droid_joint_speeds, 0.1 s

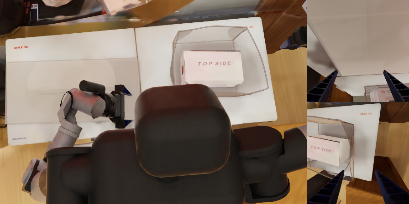R joints -46 -95 44 -73 -117 80 -104, 344 -467 260, 11 29 -95, 8 -96 -28, 67. L joints -1 31 -23 -112 47 76 -23, 221 102 16, 3 -41 -91, 100 -7 6, 102. Camera 40 23 1239, 16 -1 -99, -9 -100 0

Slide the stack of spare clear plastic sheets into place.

[0.00, 0.00, 0.00, 0.00, 0.00, 0.00, 0.00, 0.34, -0.12, -0.06, 0.01, 0.12, 0.00, 0.01, -0.01, 0.03]
